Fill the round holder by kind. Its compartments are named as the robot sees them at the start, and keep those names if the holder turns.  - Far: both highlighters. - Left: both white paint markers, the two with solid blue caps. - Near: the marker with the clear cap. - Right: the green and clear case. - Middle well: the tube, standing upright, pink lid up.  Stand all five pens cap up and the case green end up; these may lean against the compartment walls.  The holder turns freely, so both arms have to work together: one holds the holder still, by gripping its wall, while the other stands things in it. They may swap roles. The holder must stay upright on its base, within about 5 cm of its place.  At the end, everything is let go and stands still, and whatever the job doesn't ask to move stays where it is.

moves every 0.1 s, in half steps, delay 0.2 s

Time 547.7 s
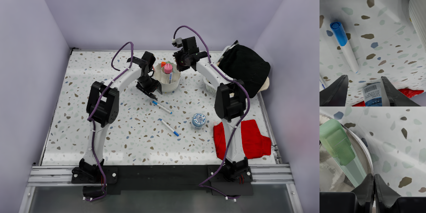C562 R529713428467573559588501548003 L504723384529596500561481577033

L493508478487498508500
L491500474490500508500
L491496474490498508500
L492496473490498508500
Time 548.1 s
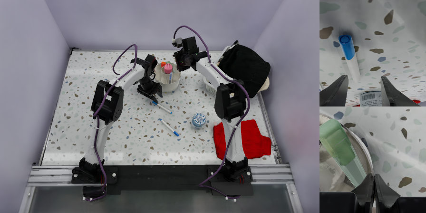C562 R529713428467573559588501548003 L504728384526596494558489581033

L491496472489498509500
L491496472489498509500
L491496472489498509500
L491496472489500509500
L493496475490500508500
L493496478491498506500
L496494485495498504500
L497494493
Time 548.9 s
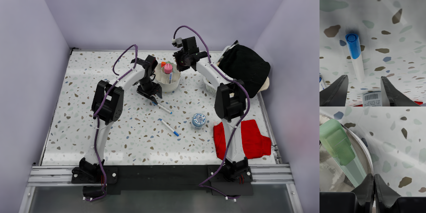C562 R529713428467573559588501548003 L503728382524597491558493581033

L498494499
L499494502
L500494503
L500494503
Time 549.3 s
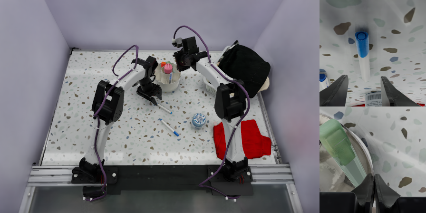C562 R529713428467573559588501548003 L503728380523597489558496582033

L500494503
L500494503
L500494503
L500496503
L500496503
L500496503
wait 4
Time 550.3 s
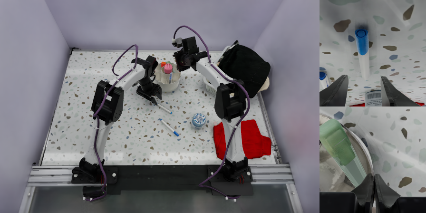C562 R529713428467573559588501548003 L503727380523597490558495582033

hold
L500516500496500502500
L498528499493500503500
L500542500491500503500
L500554503489500505500
L499562502488500506500
L499564502488500506500
L497550500489500505500
L497538498492500504500
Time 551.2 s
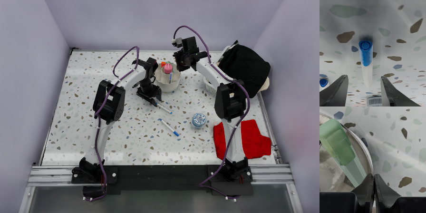C562 R529713428467573559588501548003 L502732379521597486558499582033

L499528502
L501522506497500500500
L501522506
L501522506
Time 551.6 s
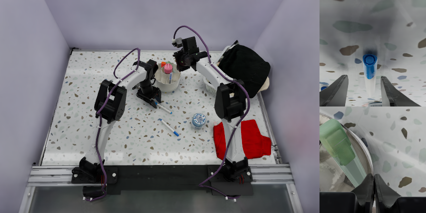C562 R529713428467573559588501548003 L502734379520597484558501582033

L501522506
L501522506
L502520504
L502516504
L502506504
L500504503
hold
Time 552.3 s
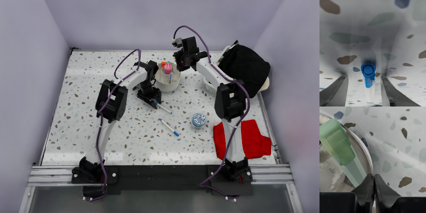C562 R529713428467573559588501548003 L503736379520597483558502582033

hold
L498504499
L498504499
L498504499
L498504499
L497504498
hold
L498504499
L497502498499500502466
L498502499499500502466
